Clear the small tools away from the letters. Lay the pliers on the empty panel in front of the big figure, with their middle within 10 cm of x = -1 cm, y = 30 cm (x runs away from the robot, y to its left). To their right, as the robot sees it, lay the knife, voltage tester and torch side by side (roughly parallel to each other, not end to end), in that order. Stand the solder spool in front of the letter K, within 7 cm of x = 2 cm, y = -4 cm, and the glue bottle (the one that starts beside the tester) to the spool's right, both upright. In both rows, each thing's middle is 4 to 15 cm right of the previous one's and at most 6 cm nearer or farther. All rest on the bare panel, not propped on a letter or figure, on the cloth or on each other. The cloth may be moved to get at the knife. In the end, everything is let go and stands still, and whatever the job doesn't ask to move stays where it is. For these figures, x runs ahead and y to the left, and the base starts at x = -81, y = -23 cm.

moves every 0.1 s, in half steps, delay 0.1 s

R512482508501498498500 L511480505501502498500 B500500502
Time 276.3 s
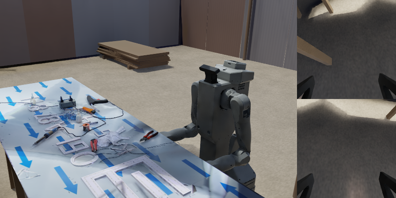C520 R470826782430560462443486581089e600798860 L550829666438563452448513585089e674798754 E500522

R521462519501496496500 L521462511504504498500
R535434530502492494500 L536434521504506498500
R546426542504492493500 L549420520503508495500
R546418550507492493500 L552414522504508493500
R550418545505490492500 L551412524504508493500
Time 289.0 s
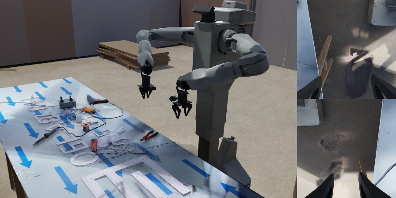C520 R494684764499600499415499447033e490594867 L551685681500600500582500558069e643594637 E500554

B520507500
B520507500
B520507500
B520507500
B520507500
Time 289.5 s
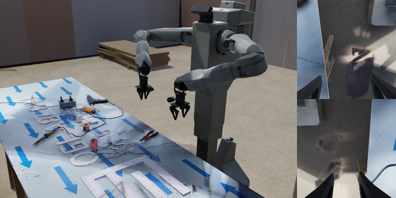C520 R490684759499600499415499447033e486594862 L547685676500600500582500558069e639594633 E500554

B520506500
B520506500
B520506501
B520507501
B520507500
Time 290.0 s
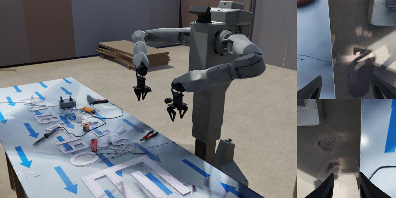C520 R485684755499600499415499447033e482594858 L542685671500600500582500558069e635594628 E500554

B520507500
B520507500
B520507500
B520507500
B520507500
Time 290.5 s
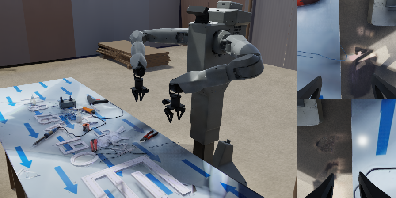C520 R481684750499600499415499447033e478594853 L538685666500600500582500558069e631594623 E500554

B519507500
B519507500
B519507500
B520506500
B520506500
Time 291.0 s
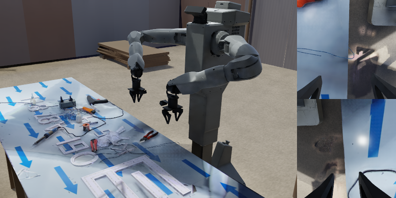C520 R477684745499600499415499447033e474594848 L534685661500600500582500558069e627594618 E500554

B520506500
B520507500
B520507500
B520507500
B520507500
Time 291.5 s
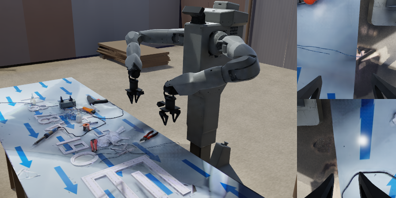C520 R473684740499600499415499447033e470594843 L530685657500600500582500558069e623594614 E500554

B520507500
B520507500
B520507500
B520507500
B520507500
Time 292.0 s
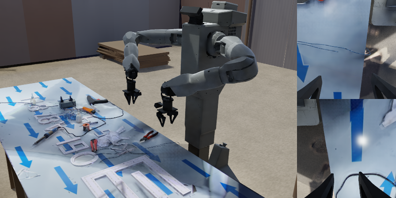C520 R469684736499600499415499447033e466594838 L526685652500600500582500558069e619594609 E500554

B520507500
B520507500
B520506500
B520506500
B519506500
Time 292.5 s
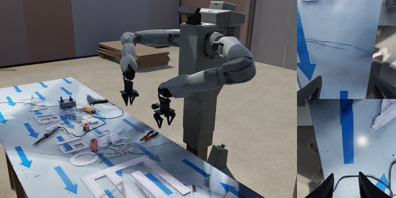C520 R465684731499600499415499447033e461594834 L522685647500600500582500558069e614594604 E500554

B519507500
B519507500
B520507500
B520507500
B520507500
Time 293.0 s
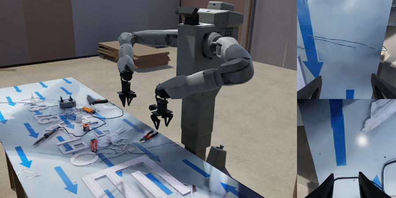C520 R461684726499600499415499447034e457594829 L518685642500600500582500558069e610594599 E500554

B520507500
B520507500
B520507500
B520507500
B520507500
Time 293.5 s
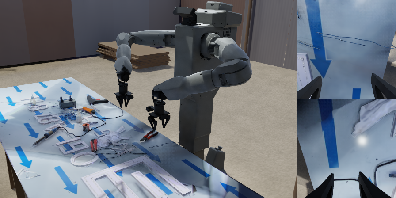C520 R457684721499600499415499447034e453594824 L514685637500600500582500558069e606594594 E500554

B520506500
B520506500
B520506500
B520507500
B520507500
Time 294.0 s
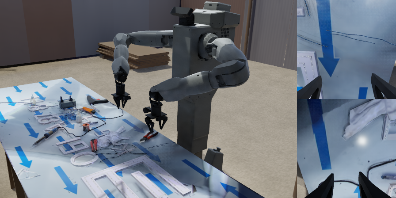C520 R452684716499600499415499447034e449594819 L509685633500600500582500558069e602594590 E500554

B520507500
B519507500
B519507500
B519507500
B520507500
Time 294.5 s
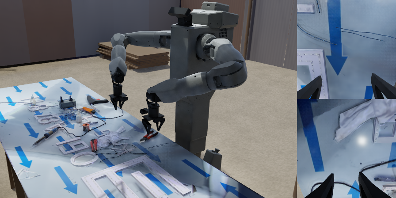C520 R448684712499600499415499447034e445594815 L505685628500600500582500558069e598594585 E500554

B520507500
B520507500
B520507500
B520506500
B520506500
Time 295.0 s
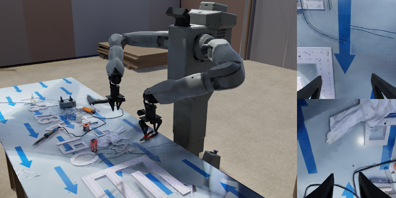C520 R444684707499600499415499447034e441594810 L501685623500600500582500558069e594594580 E500554

B520506500
B520507500
B520507500
B520507500
B520507500
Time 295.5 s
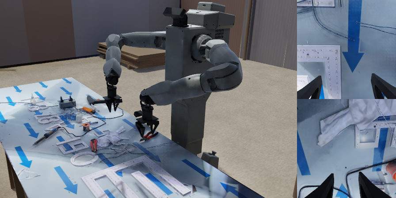C520 R440684702499600499415499447034e437594805 L497685618500600500582500558069e590594575 E500554

B520507500
B520507500
B515505500
B510504500
B505503500
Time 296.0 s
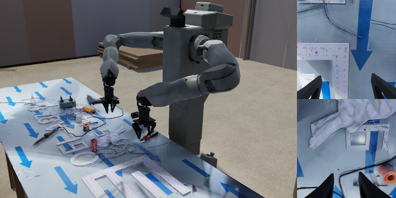C520 R436684697499600499415499447034e433594801 L493685614500600500582500558069e586594571 E500554

hold
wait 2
L501504520500512500500
L503510540500524500500
L504518560501534498500
L508524579502540497500e473534509
